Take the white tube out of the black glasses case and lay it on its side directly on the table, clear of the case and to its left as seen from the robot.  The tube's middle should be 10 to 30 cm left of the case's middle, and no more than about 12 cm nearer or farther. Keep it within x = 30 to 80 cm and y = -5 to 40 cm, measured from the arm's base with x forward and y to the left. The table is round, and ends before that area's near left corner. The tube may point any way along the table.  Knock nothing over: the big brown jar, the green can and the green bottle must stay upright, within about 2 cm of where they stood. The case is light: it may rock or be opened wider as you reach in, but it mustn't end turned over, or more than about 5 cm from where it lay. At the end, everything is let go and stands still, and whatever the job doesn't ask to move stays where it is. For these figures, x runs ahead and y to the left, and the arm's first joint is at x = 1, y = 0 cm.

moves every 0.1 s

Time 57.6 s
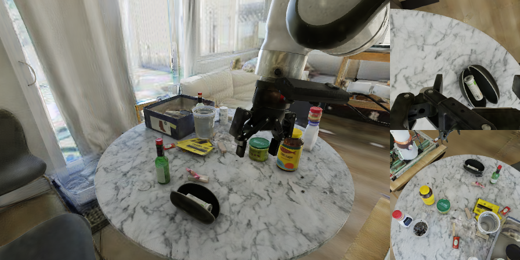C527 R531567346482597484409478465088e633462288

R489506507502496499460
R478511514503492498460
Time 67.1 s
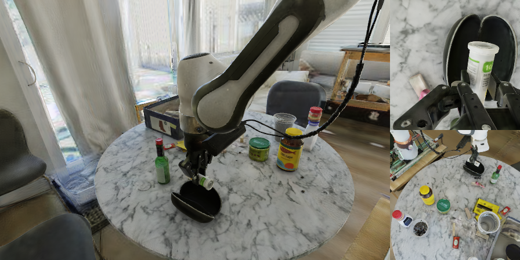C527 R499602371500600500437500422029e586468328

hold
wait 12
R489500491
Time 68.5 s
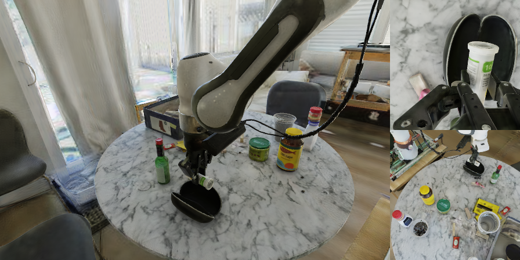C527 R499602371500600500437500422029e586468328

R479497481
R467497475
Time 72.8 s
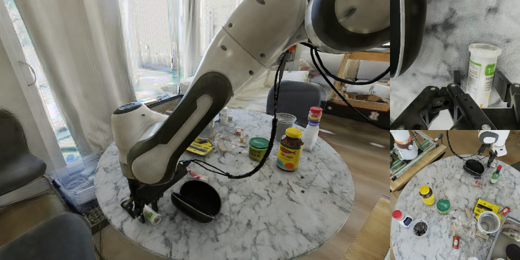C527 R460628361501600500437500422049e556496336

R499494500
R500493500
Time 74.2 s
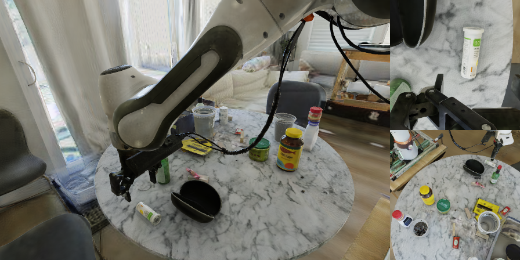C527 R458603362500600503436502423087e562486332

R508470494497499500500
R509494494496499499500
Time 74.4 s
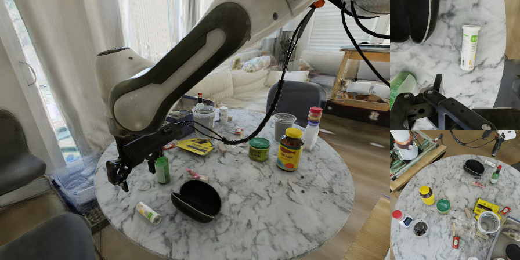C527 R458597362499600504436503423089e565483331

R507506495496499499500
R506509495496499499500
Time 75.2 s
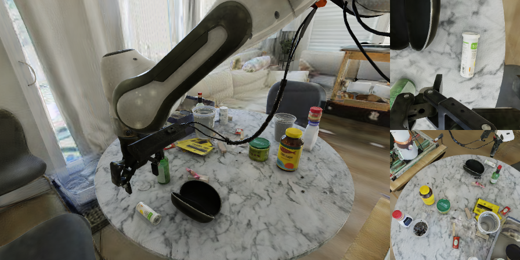C527 R460598361500600500436500423089e565483332

R498502499
R498501500
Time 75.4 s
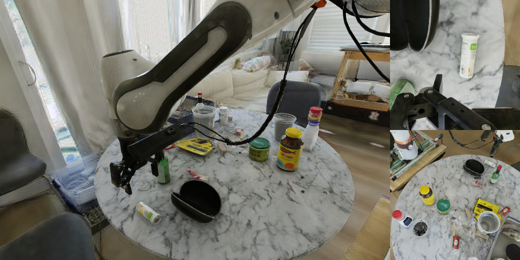C527 R460599361500600499437500423089e565483332

R498500501
R498500501
R498500501
R498500501
R498500501
R498500501
R498500501
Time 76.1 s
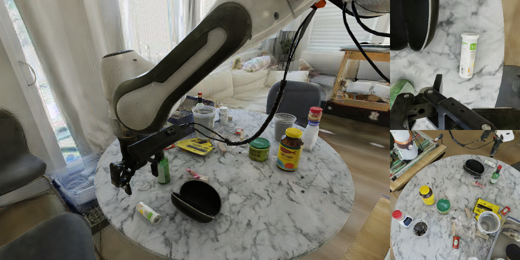C527 R460599361500600499437500423089e565483332

hold
hold
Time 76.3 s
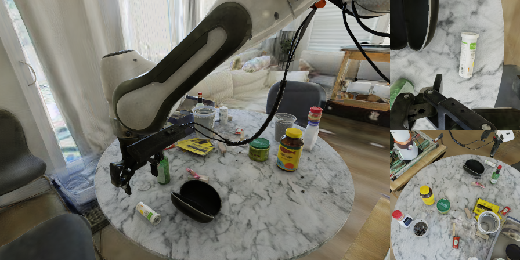C527 R460599361500600500437499423089e565483332

hold
hold
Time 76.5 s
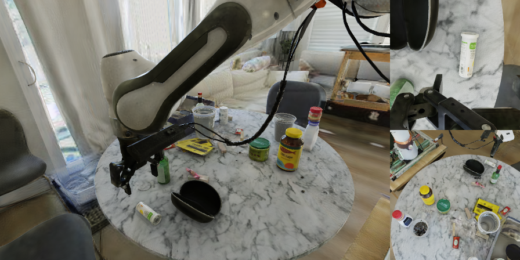C527 R460599361500600500437499423089e565483332

hold
hold
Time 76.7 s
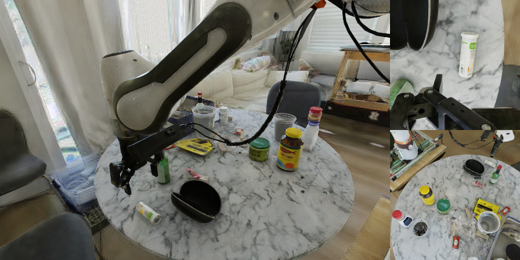C527 R460599361500600499437499423089e565483332

hold
hold
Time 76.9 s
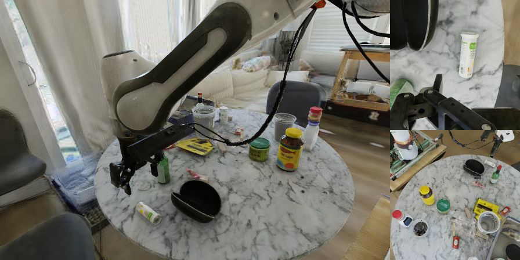C527 R460599361500600499437499423089e565483332

hold
hold
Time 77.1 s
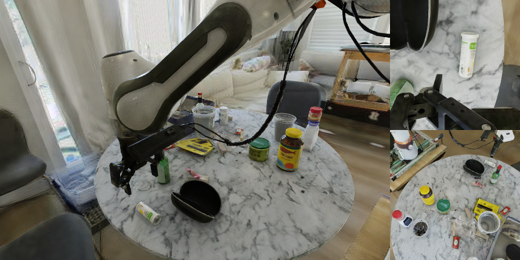C527 R460599361500600500437499423089e565483332

hold
hold
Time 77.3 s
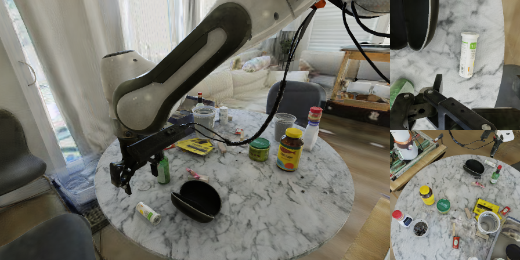C527 R460599361500600500437499423089e565483332

done
